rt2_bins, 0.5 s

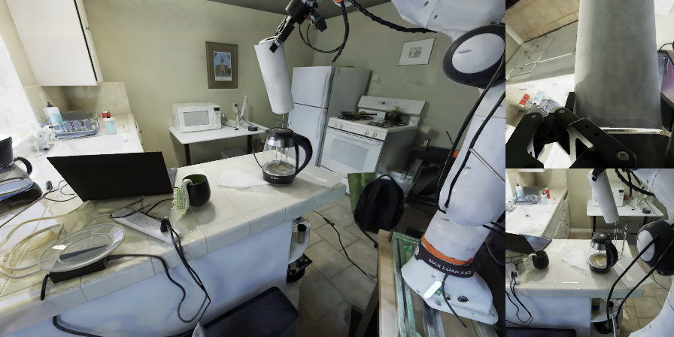R 661 -129 869, 65 6 -76, -44 84 -31, 81. Camera 269 674 771, 46 -79 -42, -86 -51 1

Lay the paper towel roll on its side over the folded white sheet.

0 123 164 89 86 165 176 137
